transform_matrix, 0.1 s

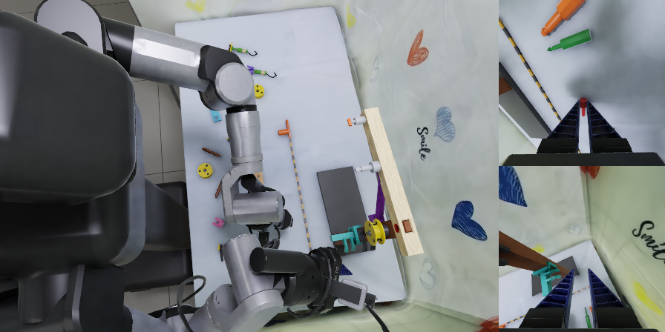R 454 -247 252, 76 -16 -63, -33 -93 -16, 28. L 340 -78 16, 23 -7 -97, -93 29 -24, 15. Camera 254 -169 970, 3 27 -96, 99 -12 0
right matrix: 0.561 -0.328 0.760 0.454 -0.328 -0.931 -0.160 -0.247 0.760 -0.160 -0.630 0.252; gripper: 0.028
left matrix: -0.299 -0.926 0.231 0.340 -0.954 0.291 -0.069 -0.078 -0.003 -0.241 -0.971 0.016; gripper: 0.015

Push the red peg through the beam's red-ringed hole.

right matrix: 0.561 -0.328 0.760 0.454 -0.327 -0.931 -0.160 -0.247 0.760 -0.159 -0.630 0.252; gripper: 0.029
left matrix: -0.300 -0.926 0.231 0.339 -0.954 0.292 -0.069 -0.078 -0.003 -0.241 -0.971 0.023; gripper: 0.000
